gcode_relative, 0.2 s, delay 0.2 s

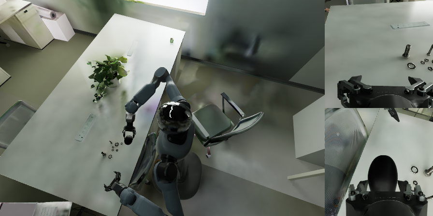R 381 -1 167, -2 60 -80, 97 22 13, 66. L 411 322 133, 75 -24 -61, -29 -96 3, 103. Camera -28 362 1448, 15 -49 -86, -96 -29 0

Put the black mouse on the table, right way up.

T1 G91 G1 X0.8 Y9.9 Z-2.5 A0.0 B0.0 C0.0 S25.6
T2 G91 G1 X-3.2 Y-12.2 Z5.9 A1.6 B0.0 C-3.6 S103.2
